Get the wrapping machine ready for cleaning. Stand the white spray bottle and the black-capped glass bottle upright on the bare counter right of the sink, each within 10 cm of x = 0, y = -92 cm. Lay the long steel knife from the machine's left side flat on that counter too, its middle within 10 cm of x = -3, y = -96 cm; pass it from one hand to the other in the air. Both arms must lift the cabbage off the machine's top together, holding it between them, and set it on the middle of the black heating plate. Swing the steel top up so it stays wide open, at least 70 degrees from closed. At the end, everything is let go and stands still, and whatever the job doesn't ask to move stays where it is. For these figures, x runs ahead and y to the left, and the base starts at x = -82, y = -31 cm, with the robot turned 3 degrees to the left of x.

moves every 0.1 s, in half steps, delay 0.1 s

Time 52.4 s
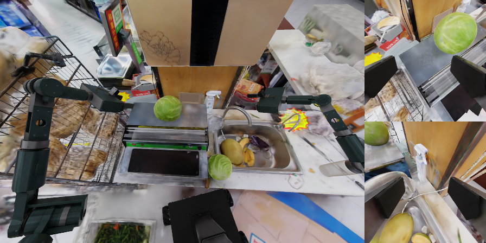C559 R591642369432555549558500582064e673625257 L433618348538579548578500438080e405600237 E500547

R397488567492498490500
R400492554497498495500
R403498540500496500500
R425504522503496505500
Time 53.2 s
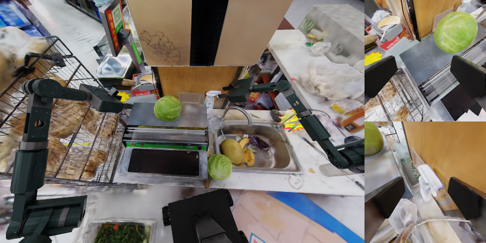C559 R560642383432558544554500584064e646619275 L432618347538579548579500438080e405600236 E500547

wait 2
R490508506
R481516512
R471522520
R461528528
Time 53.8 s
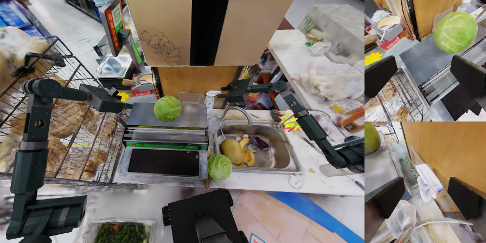C559 R558645385432558545555500584064e643619276 L432618348538579548579500438080e405600236 E500547

R459528526
R462526522
R471520518
R477514513
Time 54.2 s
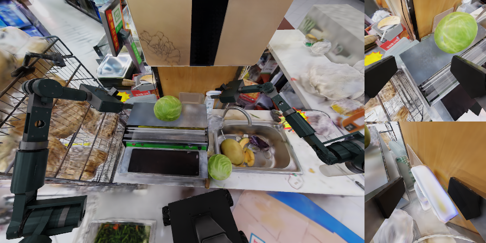C559 R551652390432558545555500584064e634616279 L432618348538579548579500438080e405600236 E500547

R486506507500500502460
R496500501500500502460
R500498500500500500460
R500498500500500500471
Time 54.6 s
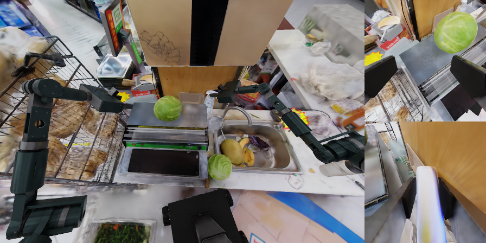C559 R548653391431558544554500584027e631615280 L432618348538579548579500438080e405600236 E500547

R500498500500502500474
R500500500500502500474
R500500500500500500474
hold
